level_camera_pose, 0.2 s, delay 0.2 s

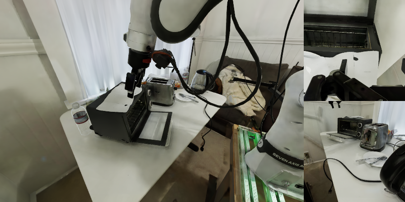R -70 203 407, -21 97 9, -22 4 -97, 88. Camera 502, 0 52 86, 100 -1 0
R482551352479597509478504403088

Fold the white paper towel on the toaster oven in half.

R472550350471595506483501401088
